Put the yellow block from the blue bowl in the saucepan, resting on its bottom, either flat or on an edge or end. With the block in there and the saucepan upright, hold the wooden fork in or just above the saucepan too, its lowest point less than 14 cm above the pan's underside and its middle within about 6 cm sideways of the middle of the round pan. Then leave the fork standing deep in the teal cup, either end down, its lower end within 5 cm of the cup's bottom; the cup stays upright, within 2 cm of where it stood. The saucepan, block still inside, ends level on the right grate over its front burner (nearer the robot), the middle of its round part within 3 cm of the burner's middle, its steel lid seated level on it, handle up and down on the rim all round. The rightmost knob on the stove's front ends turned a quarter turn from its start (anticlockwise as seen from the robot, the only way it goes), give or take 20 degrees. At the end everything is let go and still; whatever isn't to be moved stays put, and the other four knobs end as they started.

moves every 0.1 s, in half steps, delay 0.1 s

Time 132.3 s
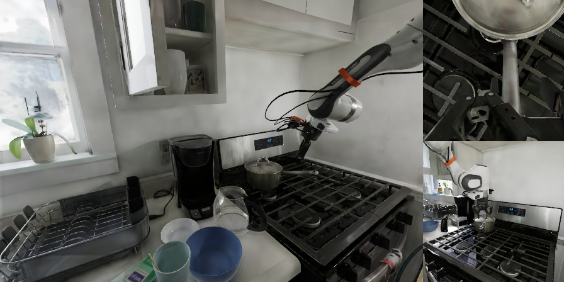C513 R602573442473595516551500586054e655454336

R480574509
R479592515501500497500
R483594519
R487588521501498495500
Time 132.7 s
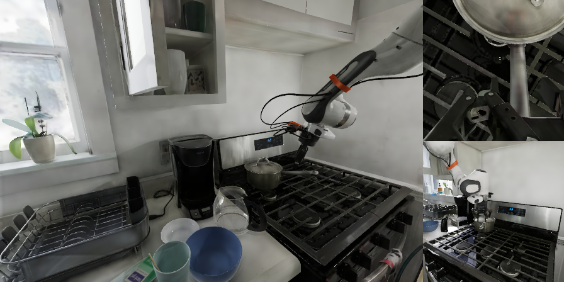C513 R599583441471594515552502585054e648455340

R491560521503496494500
R495536519503496494500
R496516514502496496500
R496506509
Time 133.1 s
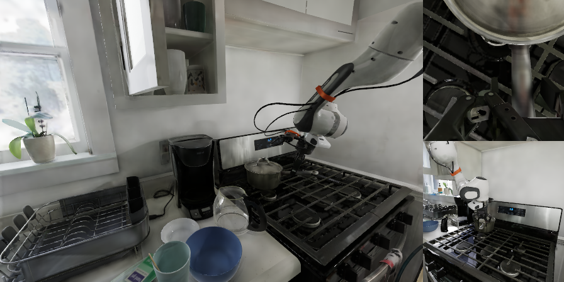C513 R598590443473595515552501585054e641457345

R499504505
R499506503
R501506502
R501506502
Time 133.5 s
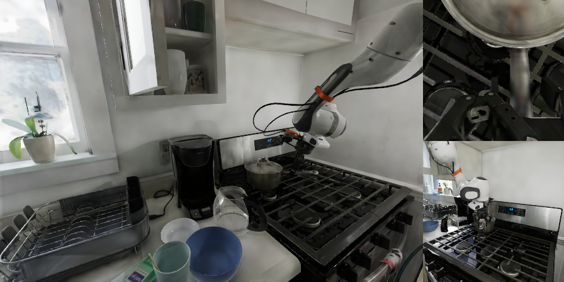C513 R598590444473595515551501586054e640457345

R502504503
R502502503
R504502502
hold
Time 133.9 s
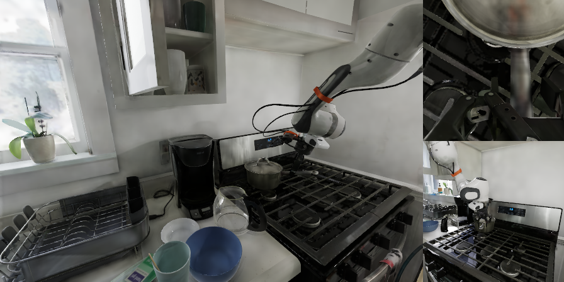C513 R598590444473595516551500586054e640458346

hold
hold
hold
hold
R499498498500500500460
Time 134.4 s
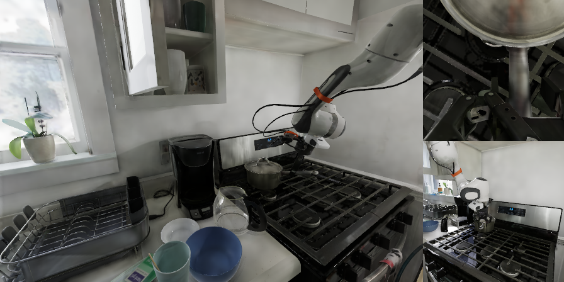C513 R598591444473595516551500586054e640458346

R500498500500500500460
R500498500500500500460
R500498500500500500460
R500498500500500500467
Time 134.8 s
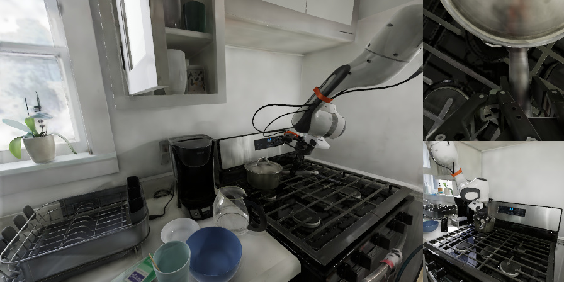C513 R598591444473595516551500586025e640458346

R499498498500500500475
R499498498500500500475
R499498498500500500475
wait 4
R511494498
R522488499
R545486497
R565486497500498500490
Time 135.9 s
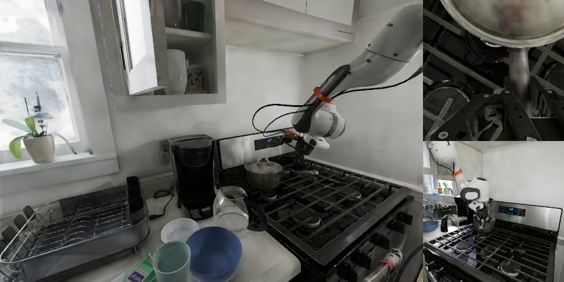C513 R598590444474595516550500586025e640457346

R594486494
R613486492499496503490
R624486490499494503490
R628486486498492504490
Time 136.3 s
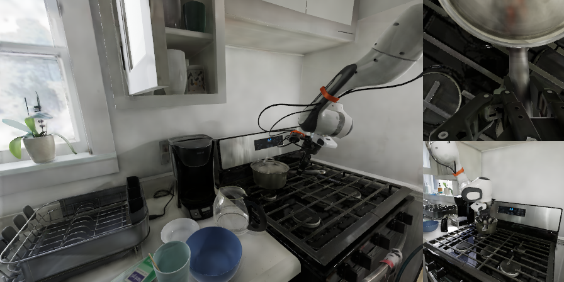C513 R611590445475595516550498587025e644457345

R625488485498492504490
R620486483499492505490
R618488484499492505490
R615488484499492505490
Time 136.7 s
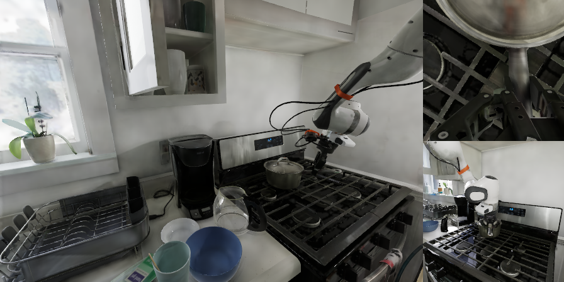C513 R630590445474596515547499588025e650456344

R616488485500492504490
R616488485500492504490
R616488485499490503490
R617488487499490503490
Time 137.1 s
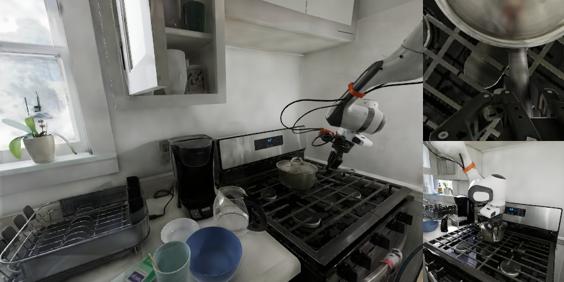C513 R646590444474595514544499590025e655455343

R618488489500492504490
R619488493500492504490
R620488495499492503490
R620490500499492503490
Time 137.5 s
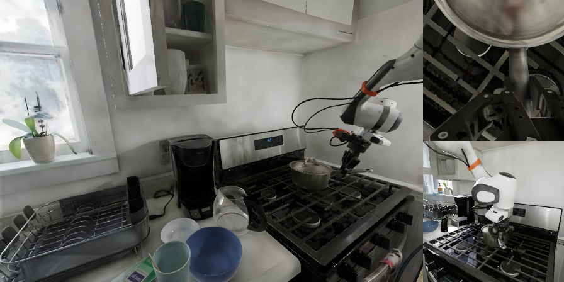C513 R663590442472595513541499591025e658455343

R621492501499492503490
R621492506498492501490
R622492510500492500490
R623492512500494500490
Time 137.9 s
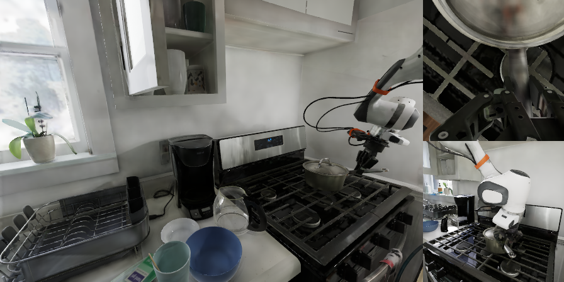C513 R680589440472595511537500593025e659456346

R621494513500494500490
R623494512500494500490
R614492513500494500490
R603492514
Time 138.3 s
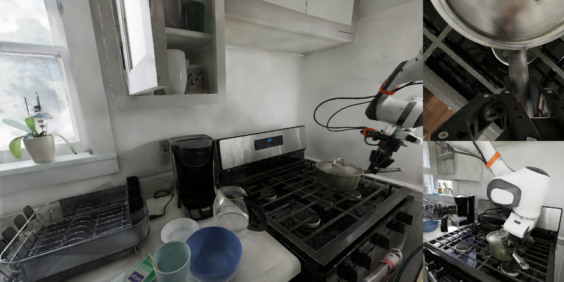C513 R695590439471595510534500594025e658458352

R585496515
R571500514501496502490
R558502512
R548506511
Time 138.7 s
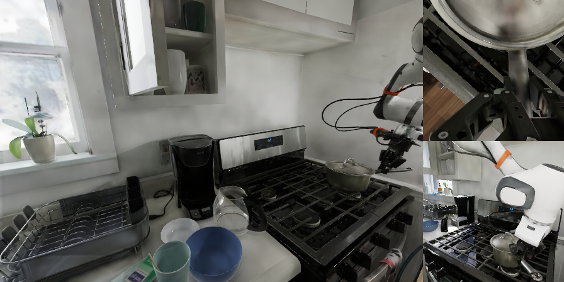C513 R706590440471595510533500594025e658461358

R537506511
R527504510
R519506510
R516506507
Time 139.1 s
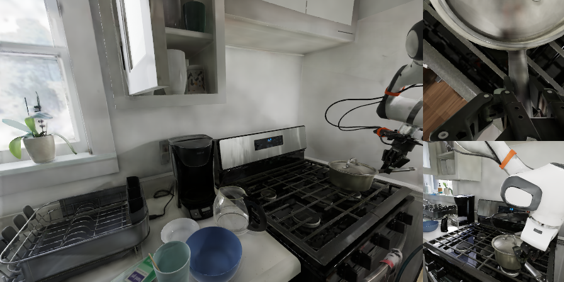C513 R708590440470595510532500595025e658462360

R516506507
R516506507
R515506505
R512504505
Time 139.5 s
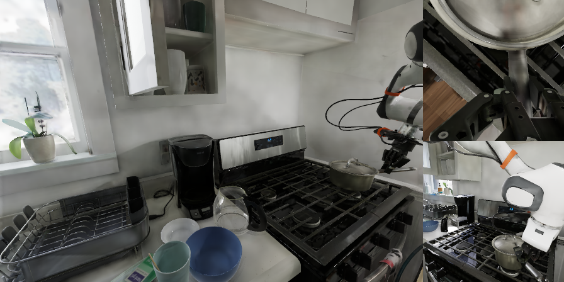C513 R709590441470595510532500595025e658463361

R508504502
R505504501
R504504500
R504504500
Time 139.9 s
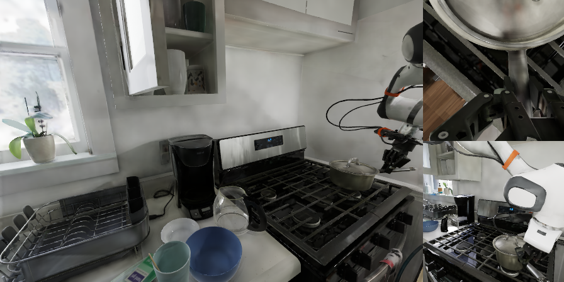C513 R710590441470595510532500595025e658463362

R503504498
R503504498
R502504496
R502504496499500498523
R502504496499500498523
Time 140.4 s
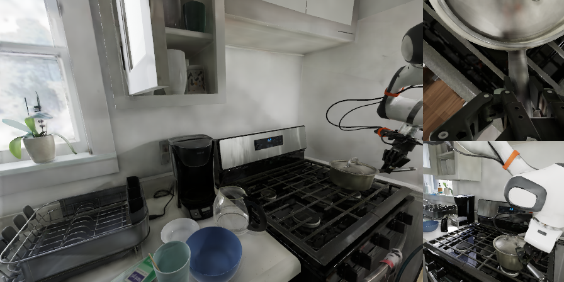C513 R710590441470595510532500595025e658464363

R502504496499500498523
R496502498499500498516
R491498501500498500508
R488494503
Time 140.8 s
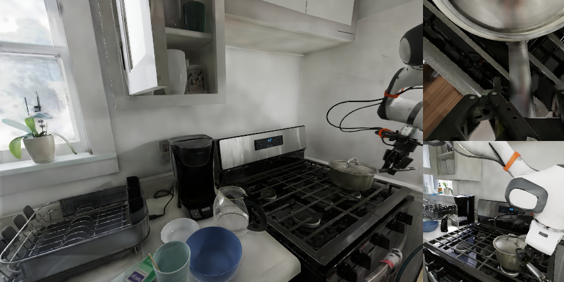C513 R711591441471595509533501594048e658464364

R489494502
R490494499
R492494498
R494494497
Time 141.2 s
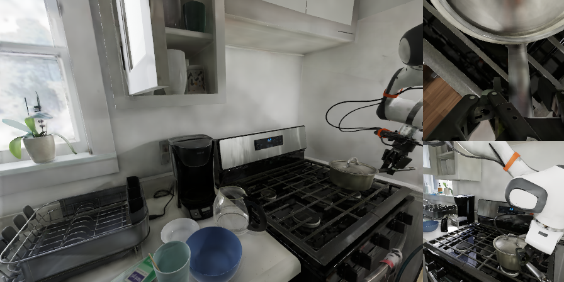C513 R711591441471595509532501595048e658464364

R495494496
R497494495
R505472493
R512452488
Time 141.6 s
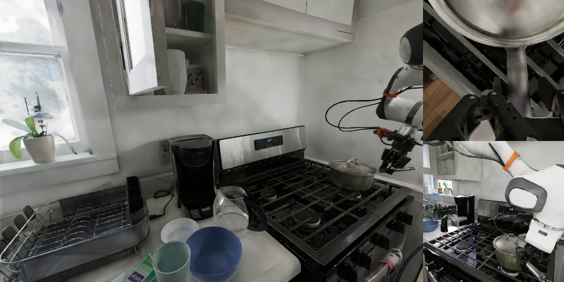C513 R710590442471595510532500595048e658463362

R517422478499508505500
R515396470496516509500
R491418452493536520500
R466448441492550530500
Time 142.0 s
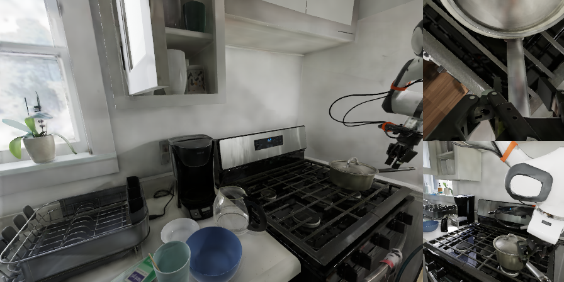C513 R714579439470595511537501593048e661460355

R442488428490564538500
R427516418486570543500
R428530419484574544500
R437532428487578545500
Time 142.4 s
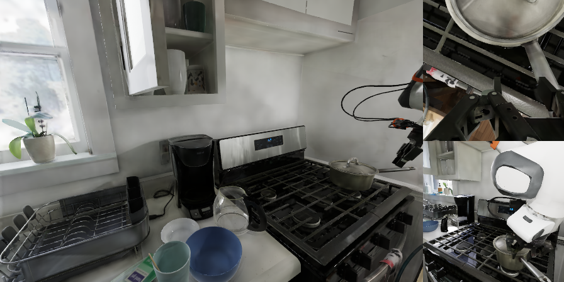C513 R707580427458589516563516576048e666456343

R453538439488578546500
R469542446489580548500
R492550454489578548505
R509556456487578549505
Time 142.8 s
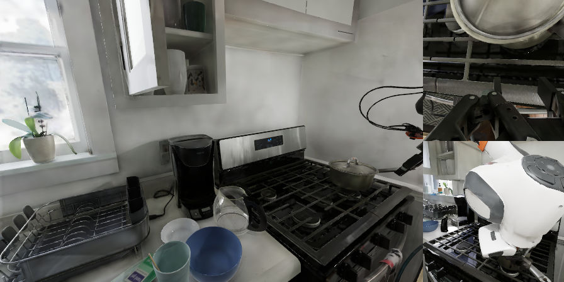C513 R700586418446579530580537547049e669456339

R528568461485574550507
R543578463484572551500
R556590465483568549506
R562602467482566548500
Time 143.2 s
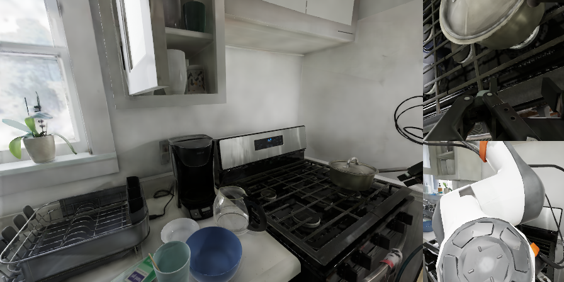C513 R701593413440564549577562513056e669460351

R563606468483564549506
R563606473484566551500
R567612475488564558506
R570616478491560563500
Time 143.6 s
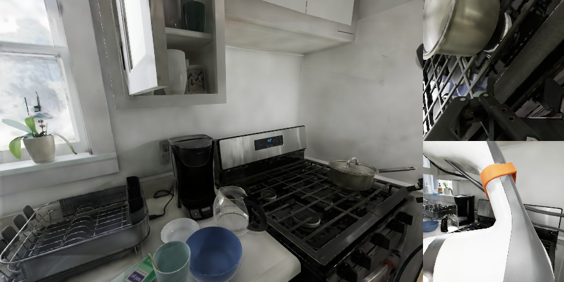C513 R707605408445552565559580486063e678472369

R576628484499550566500
R580638486509540567500
R573636494516524560500
R566632499522512554500
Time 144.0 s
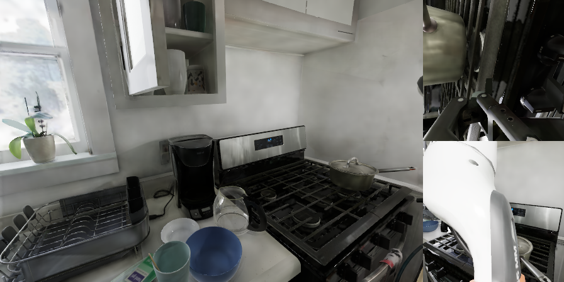C513 R716620405448534578528593478065e696492377

R553612504521504544500
R543590510520498535500
R529562511514498524500
R519538510509498516500
